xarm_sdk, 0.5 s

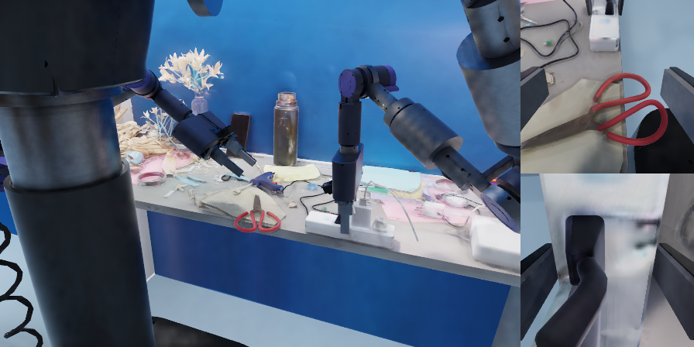R 338 -353 34, -1 -7 -100, 100 -1 -1, 55. L 337 -98 138, -1 -83 -56, -100 1 1, 69. Camera -386 -418 426, 87 33 -36, 36 -93 0
right.set_servo_cartesian([338.3, -352.7, 34.0, -179.6, 4.0, 89.3])
right.set_gripper_position(516)
left.set_servo_cartesian([337.4, -98.2, 137.7, 179.5, -56.0, -90.1])
left.set_gripper_position(655)

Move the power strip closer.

right.set_servo_cartesian([338.9, -350.3, 32.7, -179.9, 3.9, 89.4])
right.set_gripper_position(651)
left.set_servo_cartesian([341.7, -93.3, 135.7, 179.5, -55.5, -89.8])
left.set_gripper_position(648)
